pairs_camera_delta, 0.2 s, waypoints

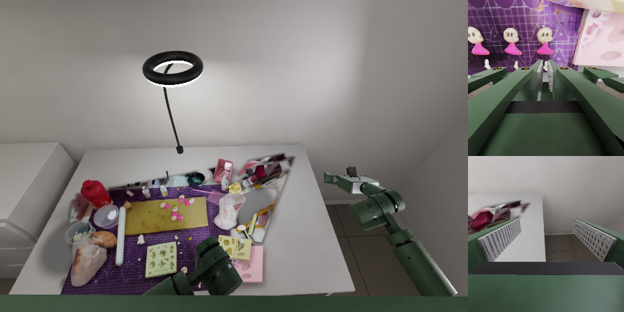R 421 77 919, 2 -11 99, 100 1 -2, 85. L -64 445 783, -1 67 74, 100 -3 3, 8. Base. Camera 905, 1 -67 -74

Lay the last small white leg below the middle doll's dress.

R: position x=+0 y=+0 z=+0 | L: position x=+0 y=+5 z=+4 grip=+10 | base forward=+0 left=+0 turn_left=-0.1
